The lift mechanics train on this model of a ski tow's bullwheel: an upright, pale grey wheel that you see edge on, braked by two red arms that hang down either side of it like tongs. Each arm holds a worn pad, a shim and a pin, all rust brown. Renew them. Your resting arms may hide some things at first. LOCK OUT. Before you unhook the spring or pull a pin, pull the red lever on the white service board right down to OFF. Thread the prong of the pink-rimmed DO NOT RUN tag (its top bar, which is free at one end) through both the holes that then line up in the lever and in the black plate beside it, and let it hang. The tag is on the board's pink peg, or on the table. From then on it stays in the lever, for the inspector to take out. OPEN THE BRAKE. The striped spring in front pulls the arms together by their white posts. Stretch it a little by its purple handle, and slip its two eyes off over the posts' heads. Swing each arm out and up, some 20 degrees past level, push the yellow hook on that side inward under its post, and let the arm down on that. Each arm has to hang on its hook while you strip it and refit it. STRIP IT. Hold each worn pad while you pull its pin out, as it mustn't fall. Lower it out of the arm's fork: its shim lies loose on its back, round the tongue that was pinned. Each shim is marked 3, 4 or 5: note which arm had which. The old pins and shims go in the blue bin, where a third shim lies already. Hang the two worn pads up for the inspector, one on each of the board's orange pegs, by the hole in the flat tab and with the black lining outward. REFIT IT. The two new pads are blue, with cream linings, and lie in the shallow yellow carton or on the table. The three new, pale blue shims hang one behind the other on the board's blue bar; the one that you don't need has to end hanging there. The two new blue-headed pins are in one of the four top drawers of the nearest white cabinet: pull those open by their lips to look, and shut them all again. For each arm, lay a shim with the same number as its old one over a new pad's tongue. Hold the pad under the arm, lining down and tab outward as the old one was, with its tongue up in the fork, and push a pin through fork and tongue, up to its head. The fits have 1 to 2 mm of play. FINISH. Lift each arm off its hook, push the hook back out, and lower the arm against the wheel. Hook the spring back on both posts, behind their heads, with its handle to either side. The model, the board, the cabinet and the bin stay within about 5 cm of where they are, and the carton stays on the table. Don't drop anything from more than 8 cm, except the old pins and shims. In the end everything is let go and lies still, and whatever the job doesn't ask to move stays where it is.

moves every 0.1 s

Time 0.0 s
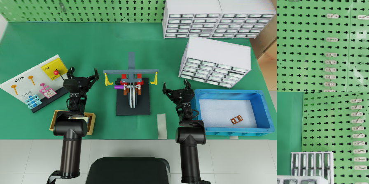C565 R545706364481505598598504519106e553695223 L433682368506493600600498494106e429695227

R503499501500502506460 L492500495497496499460
R507498501500503512460 L485499490493492499460
R514496503501507523460e503500502 L470497479487484498460e491501489
R521495504501510531460e505499503 L458495471483477497468e491500492
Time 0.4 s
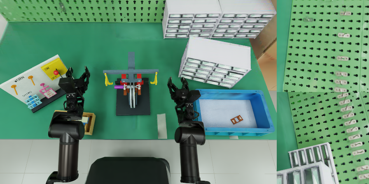C565 R549704364488500599595530511059e552695223 L423683362487509599599496514060e428696224

R520496504501509532463 L460491470484479498481
R519495504501509533475 L464491473485480498491
R520495504501510535490 L470491479489484498500
R521494504501510535500 L477490485492488497500e498496516
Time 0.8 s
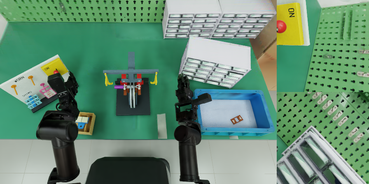C565 R559702366504497600568574500029e552695225 L409682351462530588592499540047e432695227

R518494505501510534500 L483494490494491498500e490496512
R518493505502510534500 L487493495497494500500
R515494505502508531500 L495497498
R514494504501508528500 L499498500e487499500
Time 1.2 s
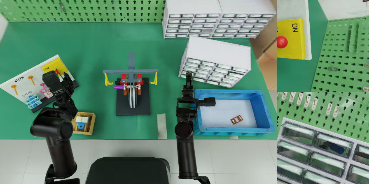C565 R567701367519501598524597494029e551695227 L405680349456534583588499547047e429694231

R511493503501506521500 Le481498498
R506493503502504516500 L498501500
R505496502501503512500 L501502500
R503496502500502509500 L501502500
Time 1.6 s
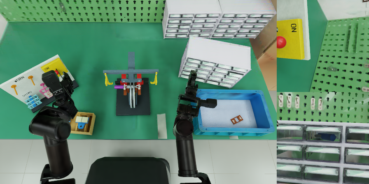C565 R570700368524505597502600494029e551694229 L405680349456534583588500547047e425694230

R502497501500501505500e508499503 Le485498497
R500498501e508499502 Le485498497
L498501499
hold
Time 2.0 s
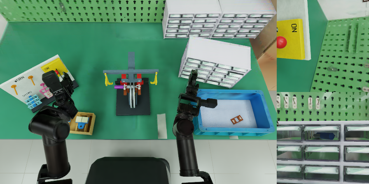C565 R571699368525506597499600494029e553694230 L405680349456534583588500547047e423694230

hold
hold
hold
hold
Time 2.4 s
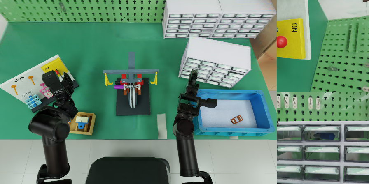C565 R571699368525506597499600495029e553694230 L405680349456534583588500547047e422694230

hold
hold
hold
R509499500 L494503504500501500500
R519497499 L488506507
